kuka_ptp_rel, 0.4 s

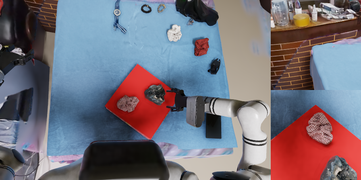R joints -2 87 -79 -114 -102 -91 99, 261 -237 145, 25 47 -85, 96 1 29, 64. L joints -10 -113 45 114 131 89 -150, 427 338 235, 80 -19 -57, -24 -97 -2, 64. Camera 149 5 861, 21 -12 -97, -2 -99 12

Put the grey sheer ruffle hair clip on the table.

R: PTP_REL {A1 1.99, A2 -0.64, A3 -2.45, A4 -1.71, A5 -1.43, A6 -1.65, A7 1.16}
